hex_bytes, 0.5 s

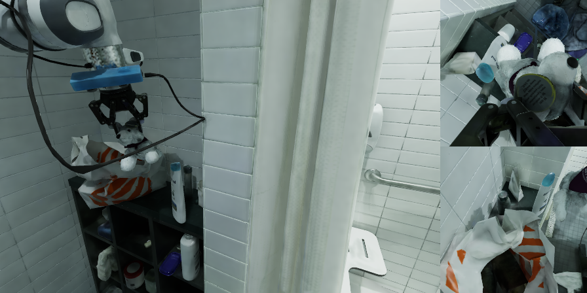R -246 154 563, 10 98 18, -96 14 -25, 51. Camera 502, 0 33 94, 100 -1 0

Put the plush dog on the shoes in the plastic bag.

50C87D81476A771627DE2
